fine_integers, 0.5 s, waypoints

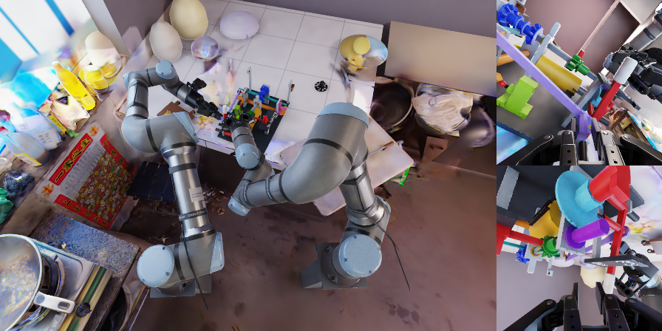R 593 57 175, 91 14 -39, -20 97 -12, 27. L 666 141 76, -57 -79 -21, -74 38 56, 24. Camera -122 18 1068, 47 0 -89, -4 -100 -2
59281,5730,17545,-2773,19538,105,2669,66556,14061,7553,12608,-12734,2398,2409

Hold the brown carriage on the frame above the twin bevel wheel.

59278,5717,17549,-2772,19538,105,2714,68963,29740,11411,12089,-18913,3279,2366
